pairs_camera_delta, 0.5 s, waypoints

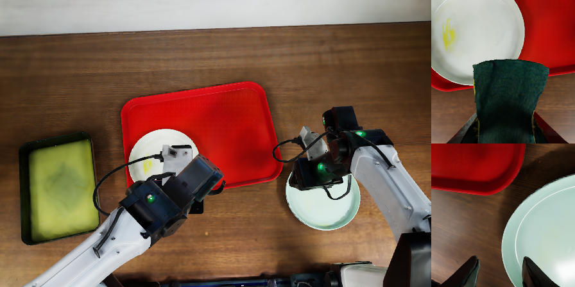R 196 90 839, -32 36 88, 93 -6 36, 33. L -74 96 759, -1 -6 100, 100 -3 1, 36. Camera 909, 0 -36 -93

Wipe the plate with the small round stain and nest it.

R: position x=-151 y=-43 z=+9 rotation rx=-0.5 ry=+1.9 rz=+7.6 grip=-4 | L: position x=-65 y=+2 z=-2 rotation rx=+0.4 ry=-3.0 rz=-6.1 grip=-4
